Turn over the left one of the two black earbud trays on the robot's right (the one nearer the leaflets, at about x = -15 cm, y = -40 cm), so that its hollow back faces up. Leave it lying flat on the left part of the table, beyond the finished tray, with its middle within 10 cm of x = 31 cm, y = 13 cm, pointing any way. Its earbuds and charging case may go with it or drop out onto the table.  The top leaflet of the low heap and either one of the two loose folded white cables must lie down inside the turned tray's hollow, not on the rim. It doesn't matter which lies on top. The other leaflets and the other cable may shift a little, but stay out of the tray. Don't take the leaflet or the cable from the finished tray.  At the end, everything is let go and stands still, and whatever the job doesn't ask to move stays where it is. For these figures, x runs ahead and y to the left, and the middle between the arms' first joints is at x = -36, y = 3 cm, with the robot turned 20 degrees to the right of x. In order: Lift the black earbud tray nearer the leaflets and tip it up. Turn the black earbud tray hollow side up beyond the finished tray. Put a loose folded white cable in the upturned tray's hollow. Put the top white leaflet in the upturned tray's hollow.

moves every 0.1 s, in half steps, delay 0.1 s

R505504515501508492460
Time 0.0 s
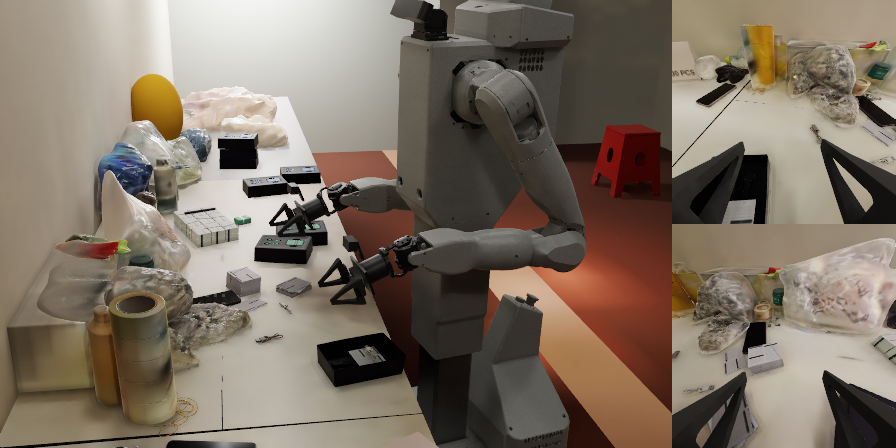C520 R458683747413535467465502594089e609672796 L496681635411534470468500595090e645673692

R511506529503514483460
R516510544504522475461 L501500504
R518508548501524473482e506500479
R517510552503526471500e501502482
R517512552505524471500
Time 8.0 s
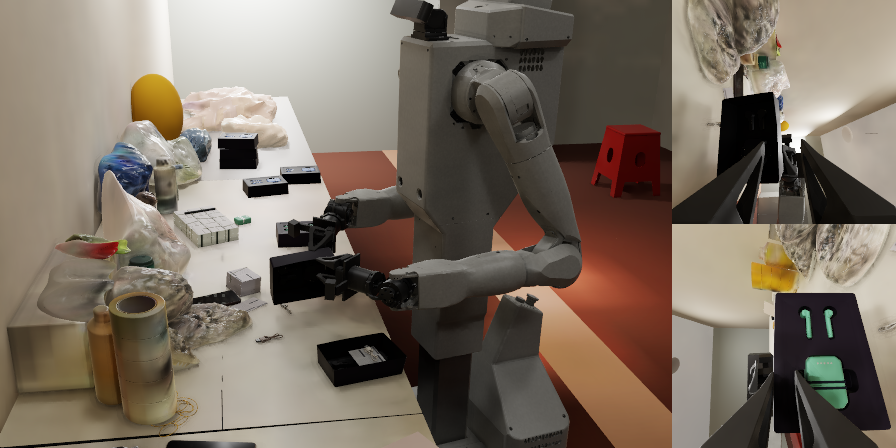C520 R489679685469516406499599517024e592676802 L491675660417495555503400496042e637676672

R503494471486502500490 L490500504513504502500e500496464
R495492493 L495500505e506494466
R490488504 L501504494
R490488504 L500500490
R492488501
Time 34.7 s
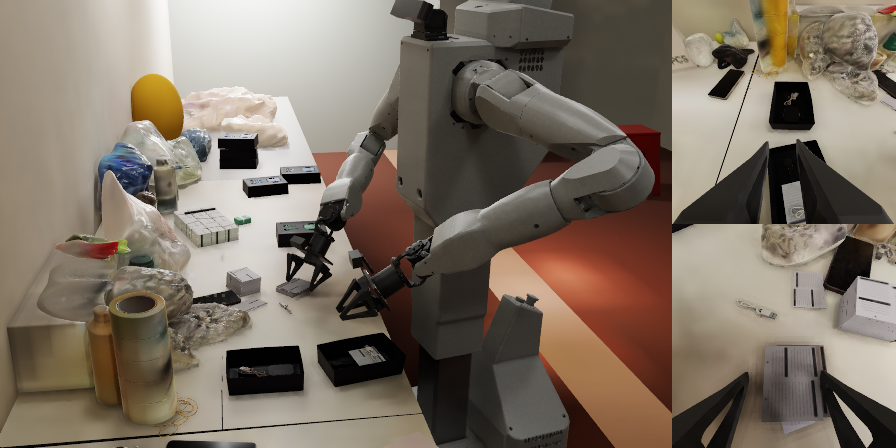C520 R476715720456575450423497564084e534652848 L505680607417553484482501598032e639597582

R498496498
R498496500
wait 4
R499500504
R495502507
R497506507
R498508502
R500508500
R500508500
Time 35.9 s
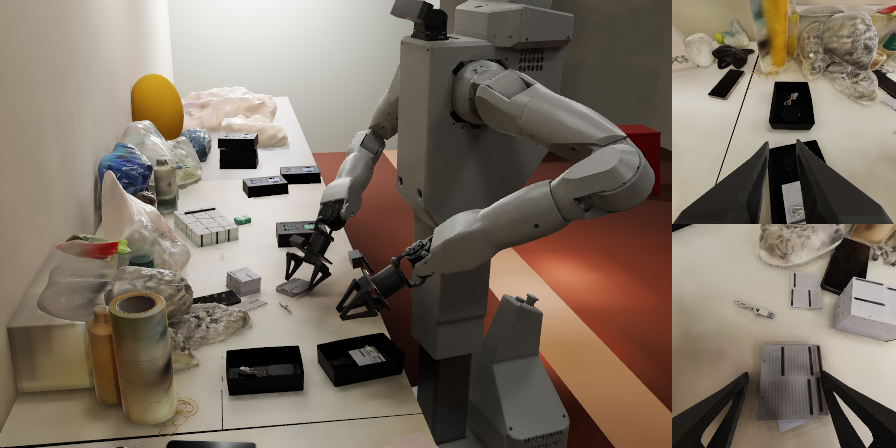C520 R476715721455574451423496564084e534652849 L505680607417553484482501598032e639597582

R502508498
R504508497
R504510497
R502510498
R500500500
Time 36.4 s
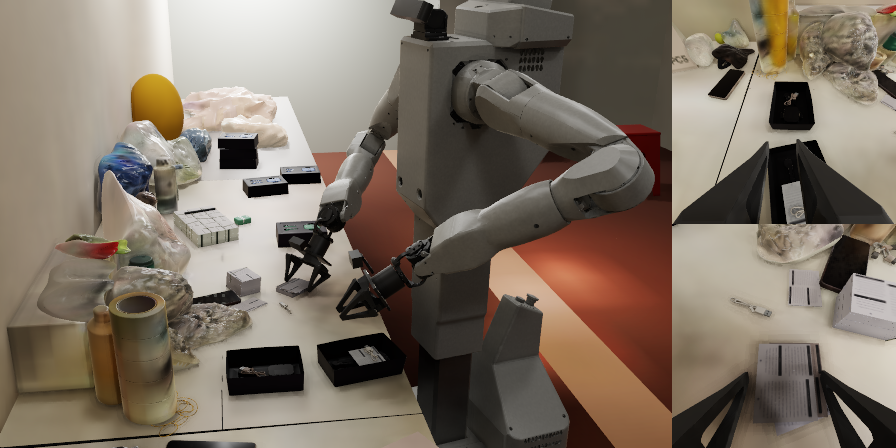C520 R475717722455574451423495564084e534652849 L505680607417553484482501598032e639597582

R500500500500500500500
hold
hold
R502500498500500500473
R502500498500500500473
R502502500500500498486
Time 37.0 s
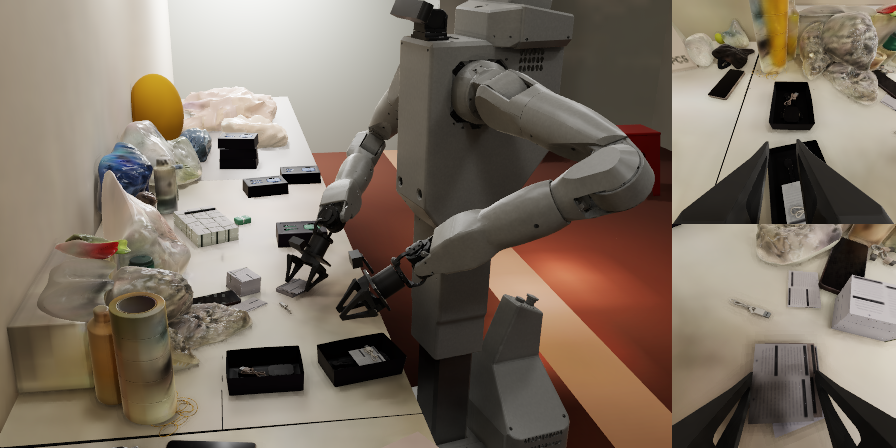C520 R475717722454574451423495564068e534652849 L505680607417553484482501598032e639597582

R502502500500500498494
R502500500500500500494
R502502500500500500494
R502502500500500500504
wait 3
R501478494
R500456488
R496434456500498500500
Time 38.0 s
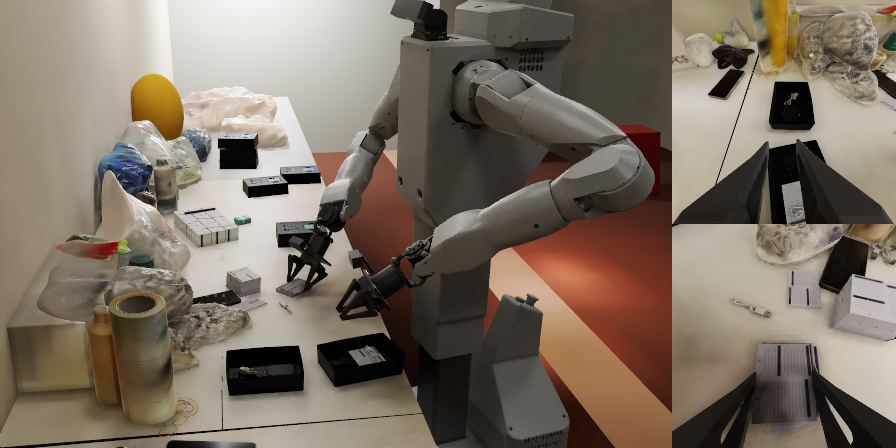C520 R476716721455575451423496564064e533652847 L505680607417553484482501598032e639597582

R487422427498496502500
R484426397496486503500
R484436385496478501500
R480450386498476502500
R476460388501478504500e412506416
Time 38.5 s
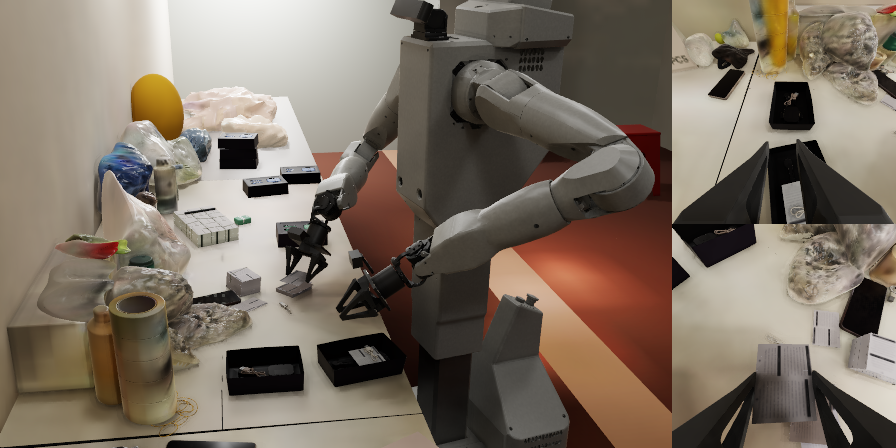C520 R476702702462576447416497554064e526658836 L505680607417553484482501598032e639597582

R478464384498476502500e403494411
R478466376500472502500e398486402
R470468365501472504500e393482389
R472468351500470502500e389476373
R476468338500466502500e387466361
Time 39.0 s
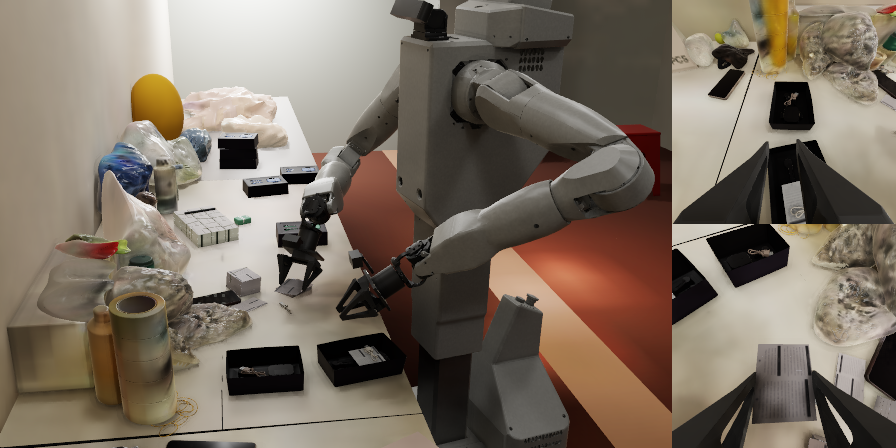C520 R474699680472576441408497539064e509658818 L505680607417553484482501598032e639597582

R477472331500464502500e387456353
R472476328501464504500e390446345
R471478322501462504500e392436336
R472480318501462504500e401428328
R471482312501460504500e410420319
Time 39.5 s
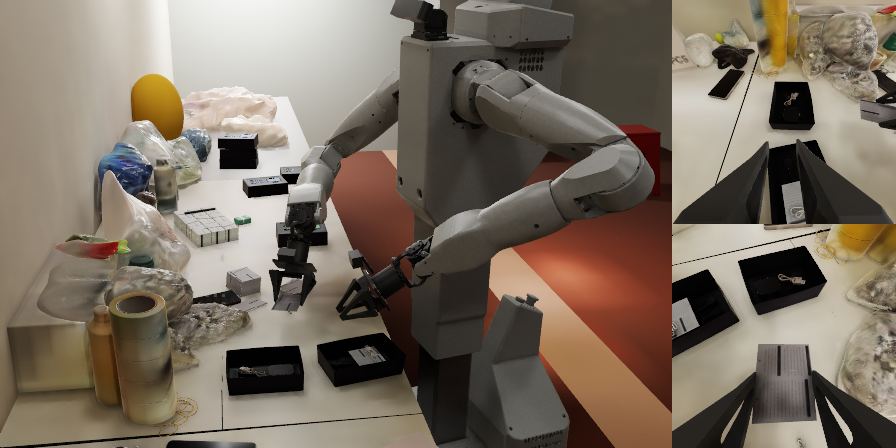C520 R473698655486577438402499519064e493652796 L505680607417553484482501598032e639597582

R471488312501460504500e425418312
R471490312501460504500e442416305
R472498316501462504500e462420304
R475502322499462504500e484424302
R477510348499474504500e504444327
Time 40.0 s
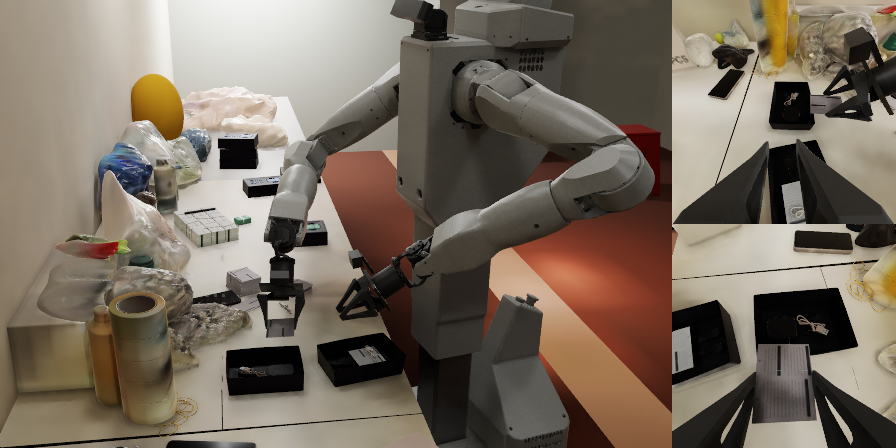C520 R471700625502577437400499496064e483642767 L505680607417553484482501598032e639597582

R481514369499482506500e520462348
R488508409499490504500e520476395
R499502447e514486441
R501494480
R494494499
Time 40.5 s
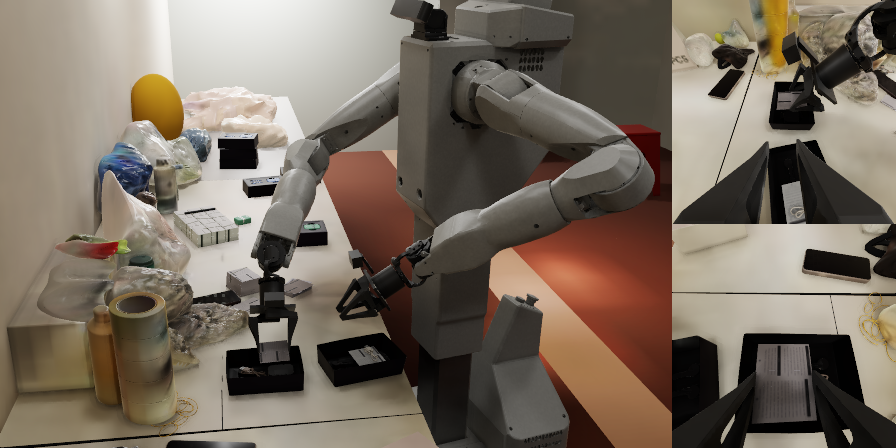C520 R470702605507577437401498486064e485635744 L505680607417553484482501598032e639597582

R487500504
R489500504
R496498501
hold
hold
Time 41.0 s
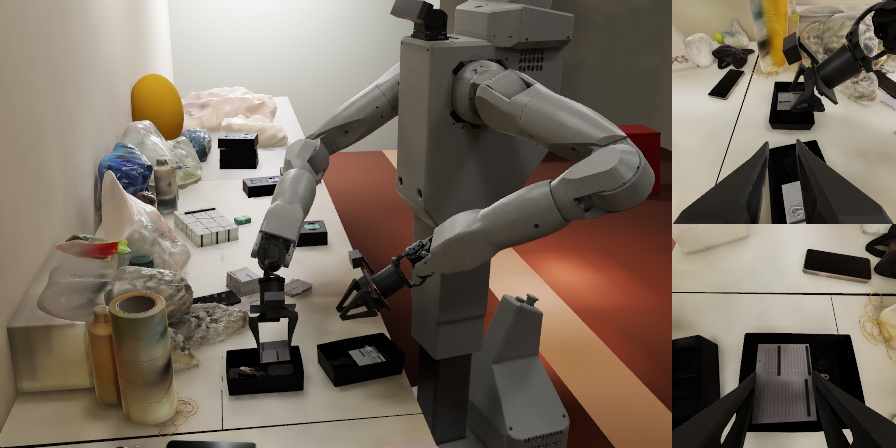C520 R469703606507577437401498486064e485636744 L505680607417553484482501598032e639597582

hold
R497518496500502500500
R495536495
R496546499502504500500
R508548499502504500500
R512530498500502500514
R510510496500500500512
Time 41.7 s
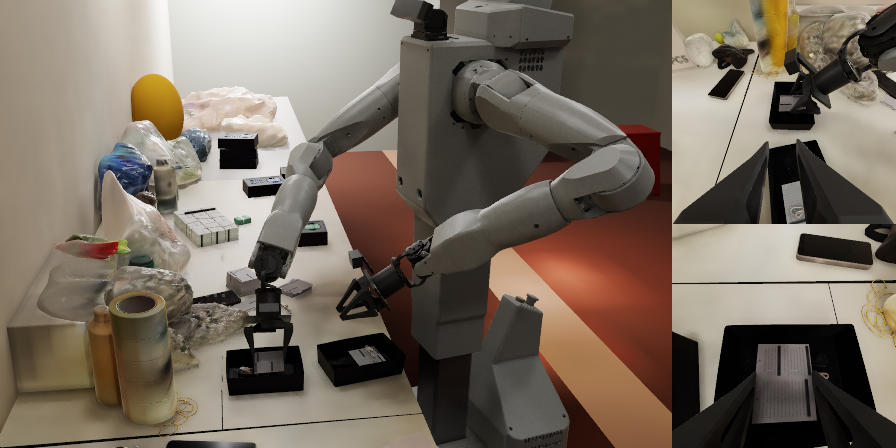C520 R467711606504577437401498490067e488638742 L505680607417553484482501598032e639597582

R504502497500500500507
R499496496
R502496498
R502496498
R498476500
R498452502
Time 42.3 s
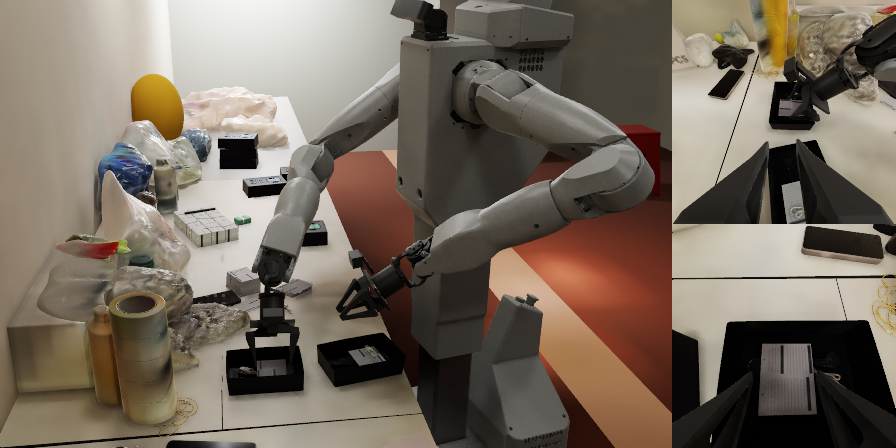C520 R468712606505578437401498489075e487638744 L505680607417553484482501598032e639597582

R497424517
R486412535
R479418556e462486572
R477426569e465486577
R483448566
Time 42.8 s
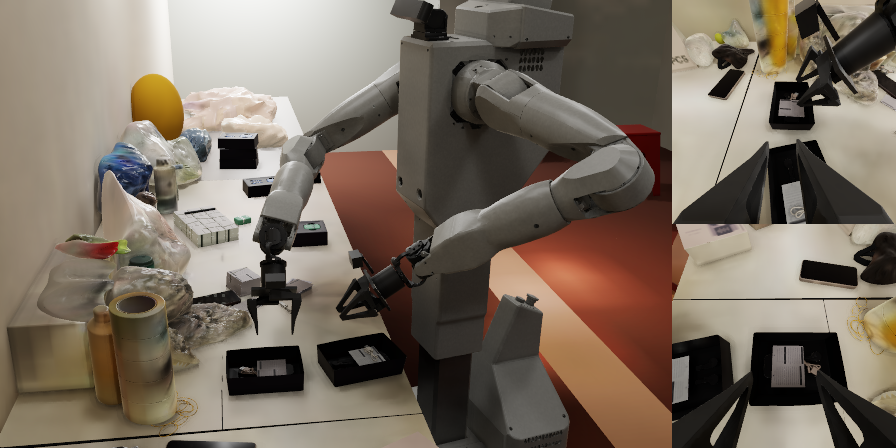C520 R468691611505577436401497489075e481634752 L505680607417553484482501598032e639597582

R488466561
R494484534
R498496514
R506500501
R504502499
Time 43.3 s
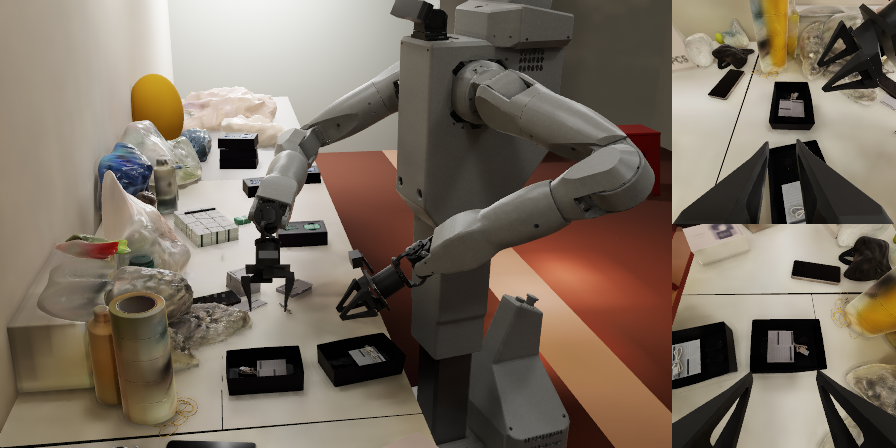C520 R465685621504577437401497490075e477632762 L505680607417553484482501598032e639597582

R504502499
hold
hold
hold
hold
hold
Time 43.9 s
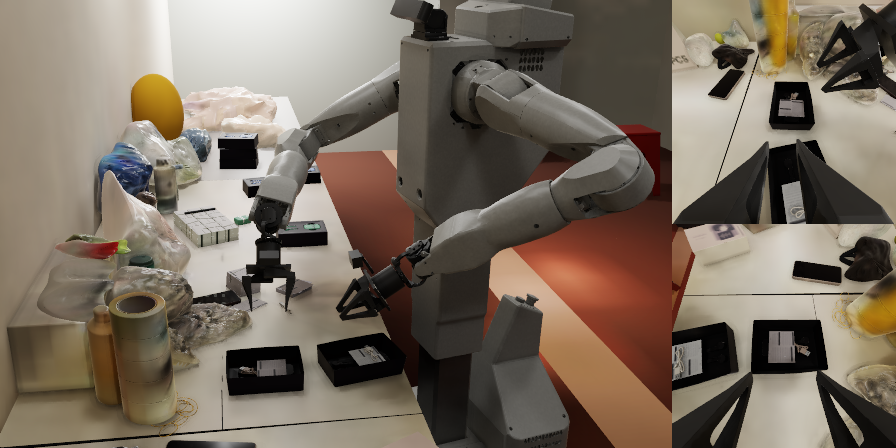C520 R465685621504577437401497490075e477632762 L505680607417553484482501598032e639597582

hold
hold
hold
hold
hold
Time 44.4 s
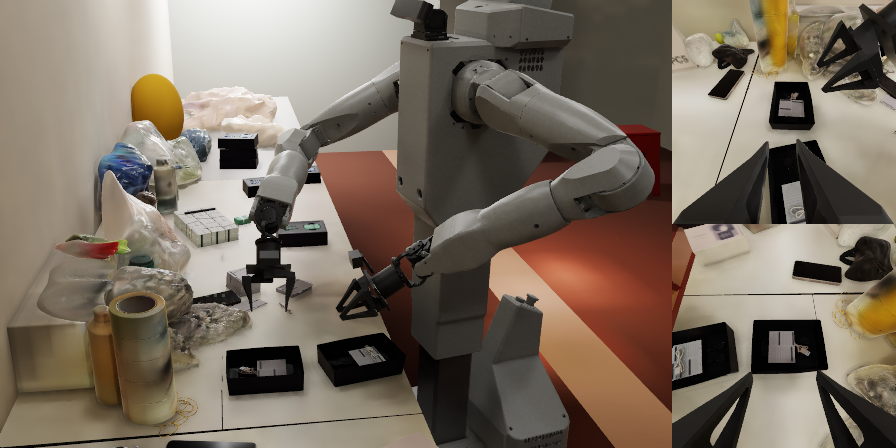C520 R465685621504577437401497490075e477632762 L505680607417553484482501598032e639597582

hold
hold
hold
hold
hold
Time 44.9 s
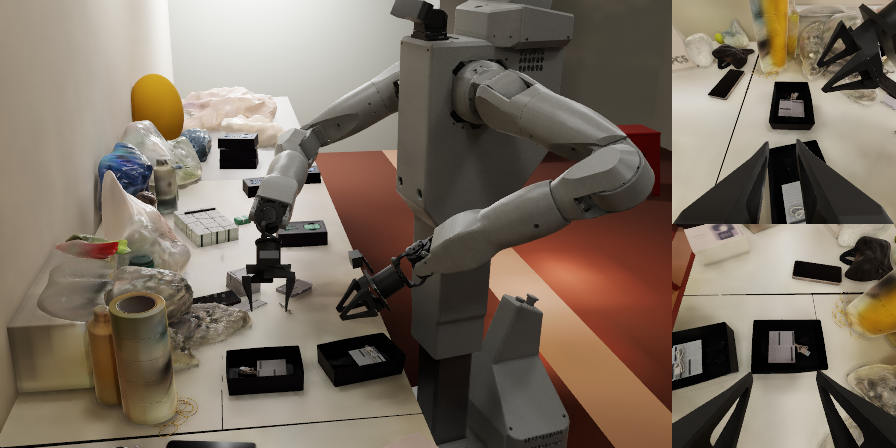C520 R465685621504577437401497490075e477632762 L505680607417553484482501598032e639597582

done
